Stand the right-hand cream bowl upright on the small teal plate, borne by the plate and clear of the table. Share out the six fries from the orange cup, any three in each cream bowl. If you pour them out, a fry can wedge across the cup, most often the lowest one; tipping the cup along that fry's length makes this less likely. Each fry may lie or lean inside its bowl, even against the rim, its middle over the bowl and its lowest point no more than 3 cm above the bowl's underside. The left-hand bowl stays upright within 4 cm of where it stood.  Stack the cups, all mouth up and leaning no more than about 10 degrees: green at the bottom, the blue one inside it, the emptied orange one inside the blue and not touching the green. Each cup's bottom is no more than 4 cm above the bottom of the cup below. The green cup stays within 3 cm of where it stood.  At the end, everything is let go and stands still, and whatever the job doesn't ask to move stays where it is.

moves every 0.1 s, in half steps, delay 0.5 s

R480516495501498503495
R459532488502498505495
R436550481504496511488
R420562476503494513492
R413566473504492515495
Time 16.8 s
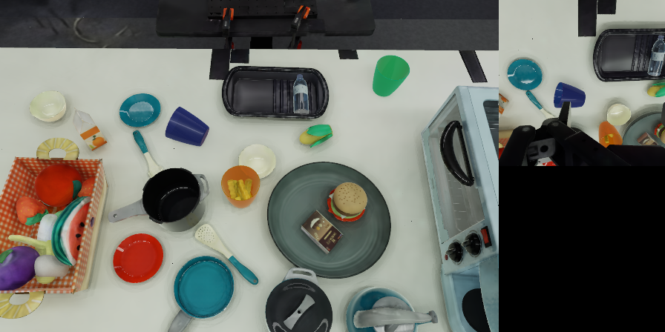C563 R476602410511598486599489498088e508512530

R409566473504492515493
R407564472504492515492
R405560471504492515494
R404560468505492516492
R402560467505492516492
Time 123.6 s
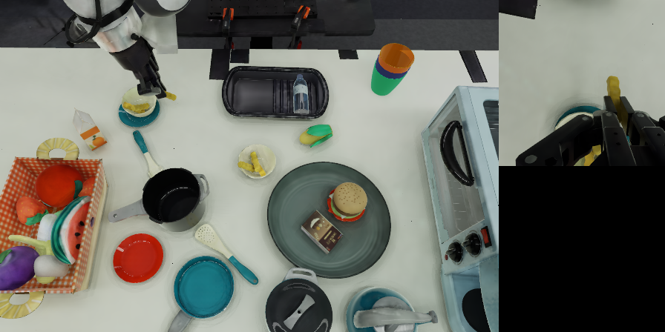C563 R451664383521598502515499401011e498523448

R460512500504508493490
R464512500504506493490
R467510499503506495490
R466510501503506495490
R466510501503506495490
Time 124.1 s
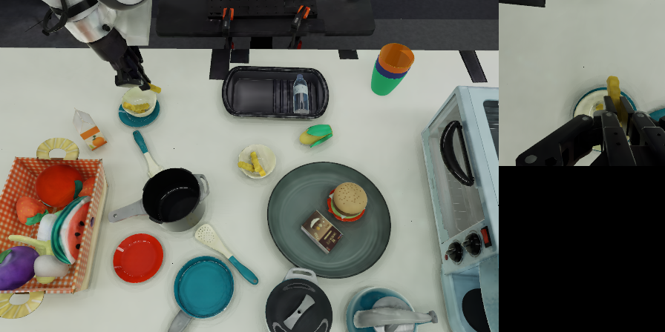C563 R442664387527596500506499400011e493524448

R470510498503504495490
R473510496
R479510494
R481510493
R484510492
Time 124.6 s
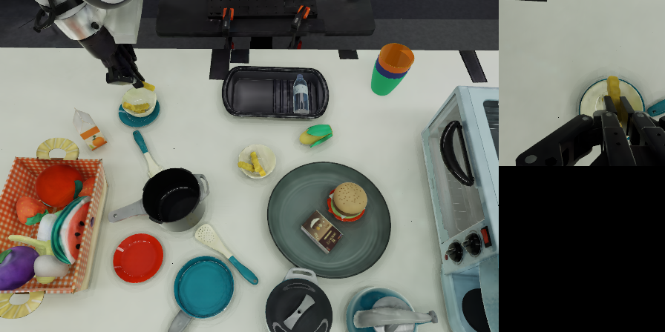C563 R438664389529596499502499400011e491525447

R484508492
R487508496
R492504498
hold
hold
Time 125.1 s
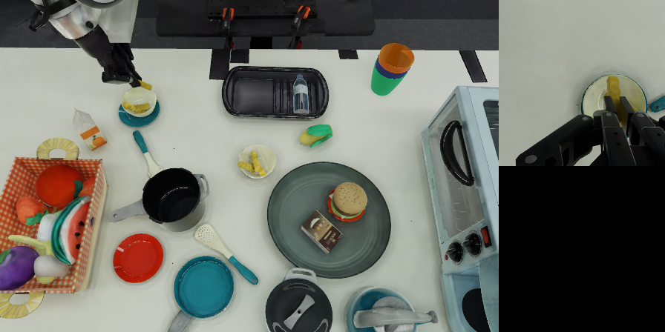C563 R437664389530595499501499400011e490526447

R504496500
R504496500
R504496502
R504496502
R504496502
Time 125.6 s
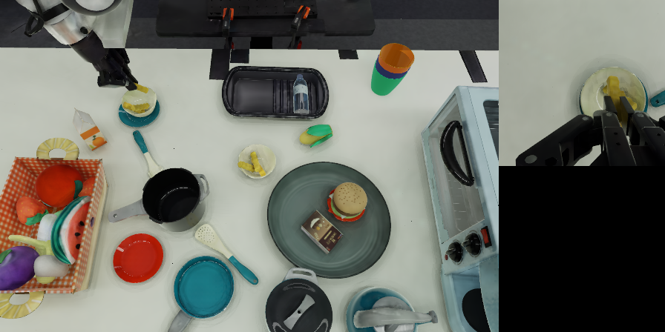C563 R435666389531595500501500400011e489528444

R504496502
R504496502
R504496502
R504496502
R504496502
R504498502
R504498502
R503500504
R504500502
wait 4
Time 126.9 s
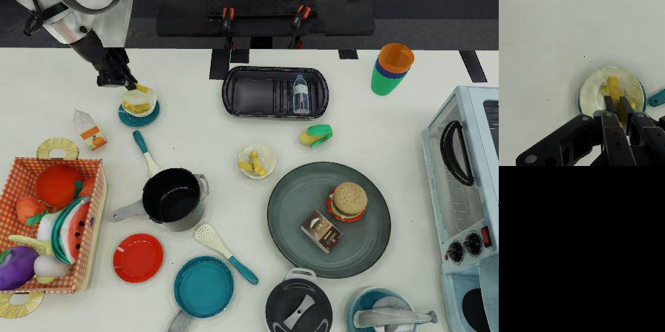C563 R435665388531595500501500400011e489528445

R496508503
R493516505
R487528507
R482538509
R481538506
R478542505
R478544500
R479544496
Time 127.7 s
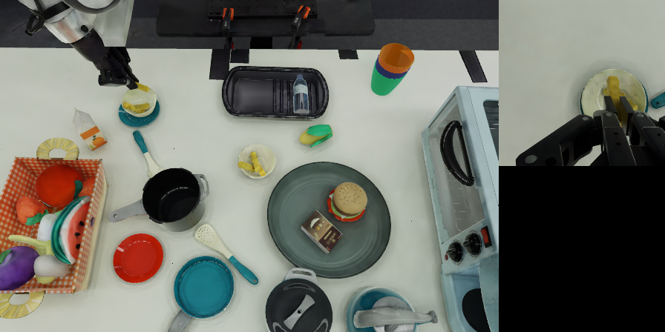C563 R435666389532595500501500400011e489528445

R480542495
R479540492
R479538492
R480536490
R479534489
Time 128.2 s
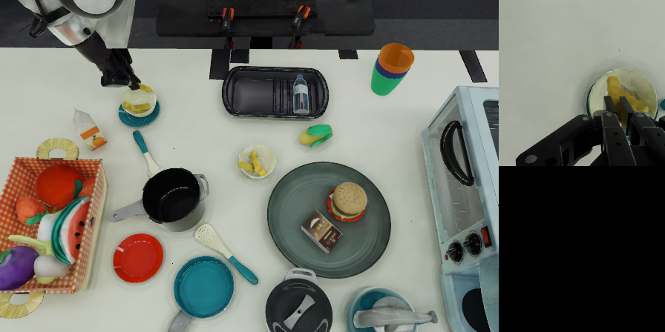C563 R435669391533595501501500400011e488529444

R479532489
R479528489
R477524488
R478522487
R478520487
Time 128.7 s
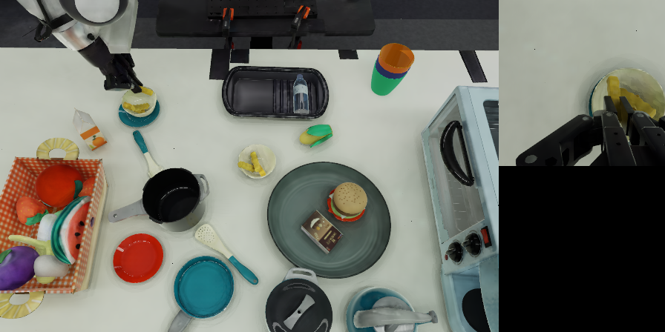C563 R435673392533595501501501400011e487531442

R481518488498500504514
R486516493499500502512
R493510496500500500512
hold
hold
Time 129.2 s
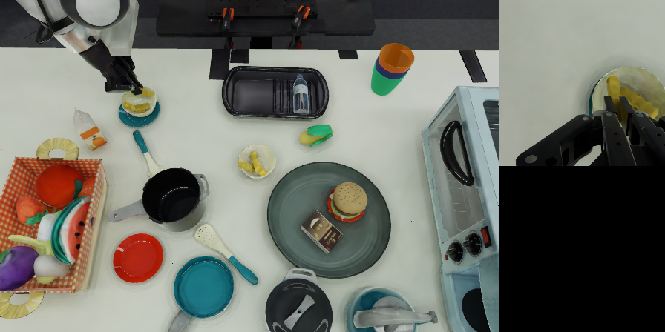C563 R435674392532595500501500400011e487532441

R503494499
R504494500
R505494503
R505494503
R505494503
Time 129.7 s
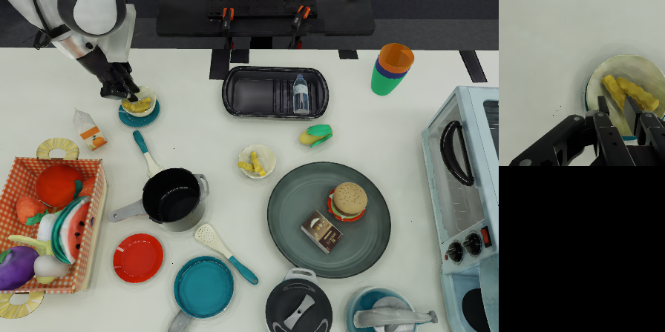C563 R432677390531595500501500400023e485534440

R505494503
R505494503
R505494503
R505494503
R505494503
R505496503
R504496504
R504498504
R502500505
R501500503
hold
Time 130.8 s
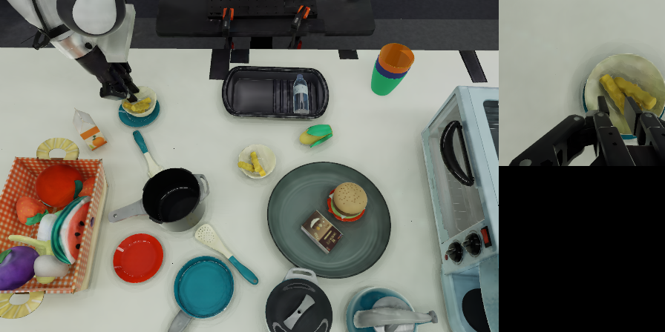C563 R432677390531595500501500400023e485534440

hold
hold
R495476502
R491452500
R488412501
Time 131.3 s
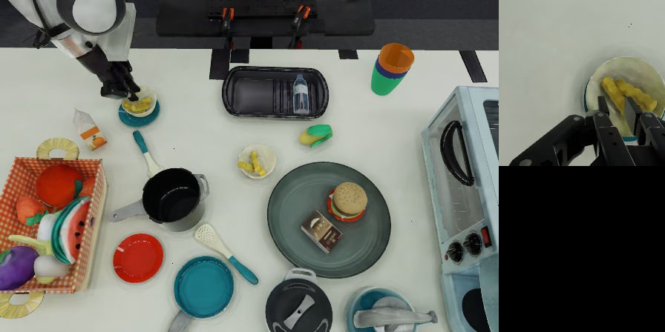C563 R433676390532595500501499400023e486533441

R486380502
R504366493504500502526
R525364481503502504526
R542392474503502504540
R554422471504502502540
R546456480505502503540
R532478489507502504534
R514492498507502504525
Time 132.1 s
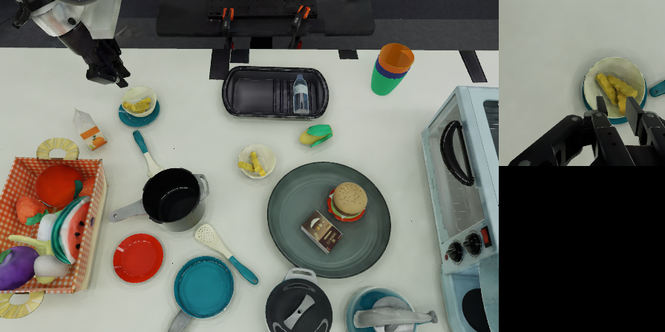C563 R431660389532595499502498400030e488527447

R503500504505502503516
R497500505505502503507
R495500506505502503500
R494500504
R494500504
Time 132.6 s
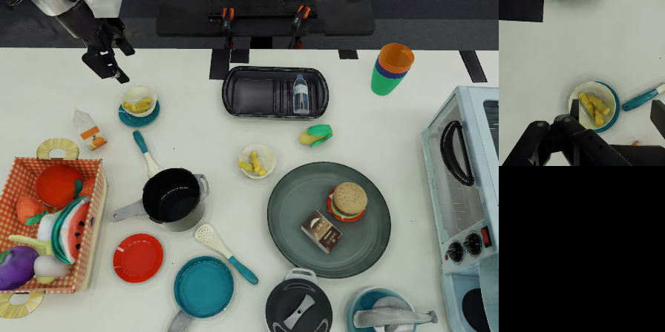C563 R439647384532595498502498400076e492520454

R495500502
hold
hold
hold
hold
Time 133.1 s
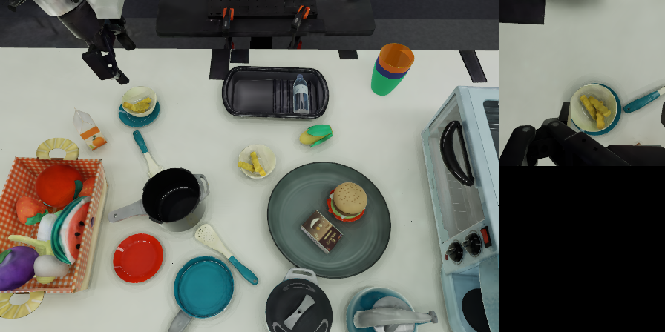C563 R440647384532595499501499400088e493520454

R497500496
R497500496
hold
hold
hold
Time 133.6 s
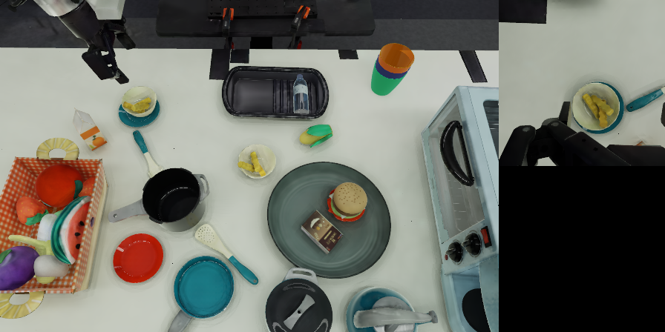C563 R440647385531595500501500400088e493520454

hold
hold
hold
hold
hold
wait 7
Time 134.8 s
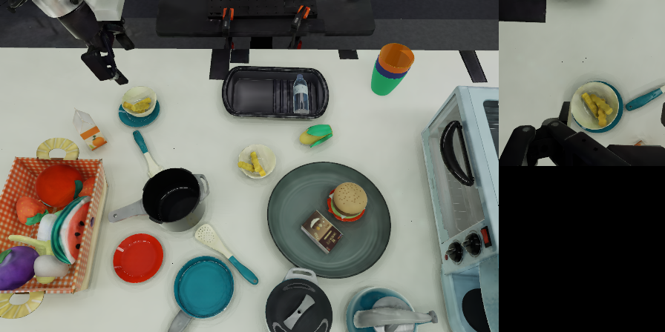C563 R439647384531595501501500400088e493520453

done
